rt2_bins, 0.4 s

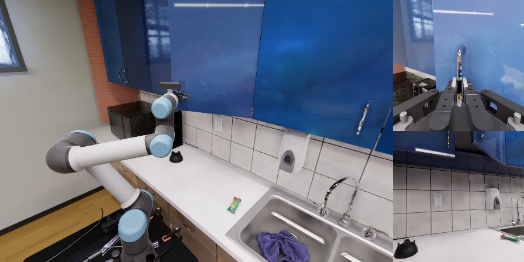R 403 146 665, 80 60 -1, 60 -80 0, 7. Camera -235 -624 872, 65 65 -38, 71 -71 0

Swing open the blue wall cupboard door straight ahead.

0 113 119 128 128 127 136 255
